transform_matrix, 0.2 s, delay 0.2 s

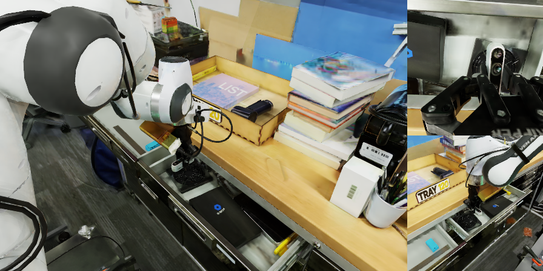R 481 232 -37, 2 0 -100, -5 100 0, 24. Camera 85 -325 573, 53 60 -60, 75 -66 0
matrix: -0.999 -0.050 0.019 0.481 -0.050 0.999 -0.003 0.232 -0.019 -0.004 -1.000 -0.037; gripper: 0.024

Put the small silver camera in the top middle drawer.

matrix: -1.000 -0.005 0.011 0.499 -0.005 1.000 0.002 0.245 -0.011 0.002 -1.000 -0.112; gripper: 0.000
